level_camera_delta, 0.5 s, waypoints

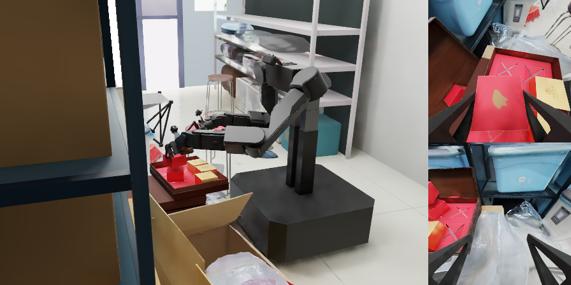R -128 718 2106, -86 39 -33, -35 2 94, 99. L -189 705 1762, -47 71 53, 78 4 63, 80. Camera 829, 0 34 94, 100 0 0

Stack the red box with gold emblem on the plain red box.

R500500500 L503524497500499497498
